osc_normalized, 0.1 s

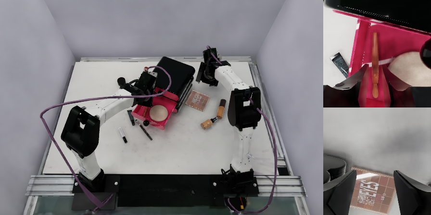R 523 -219 81, 54 -6 -84, -26 -96 -9, 56. L 374 90 114, 56 -12 -82, -23 -97 -2, 22. Camera -163 1 959, 51 2 -86, 1 -100 -2

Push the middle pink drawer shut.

[-0.015, -0.008, -0.007, -0.001, 0.006, 0.004, -0.25, -0.030, 0.010, 0.039, -0.013, -0.032, -0.013, 0.49]
